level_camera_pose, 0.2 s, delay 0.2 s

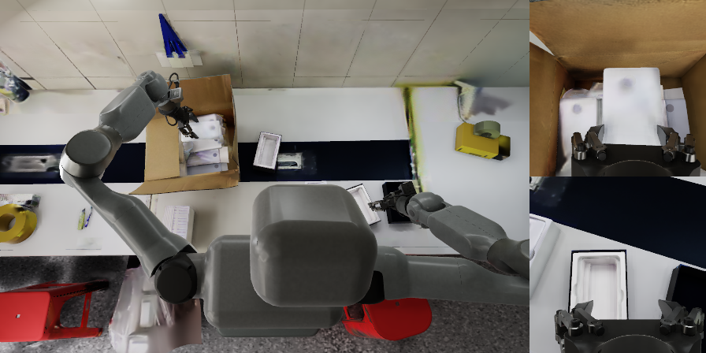R 462 1170 308, -11 94 32, 94 0 35, 88. L -270 1068 574, 34 94 0, 7 -3 -100, 72. Camera 1291, 0 94 33, 100 0 0
R616792327489594532594500535088 L433767393534594500507497400072

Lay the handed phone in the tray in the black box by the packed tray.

R616792327489594532594500535089 L440747386533594492496493400060
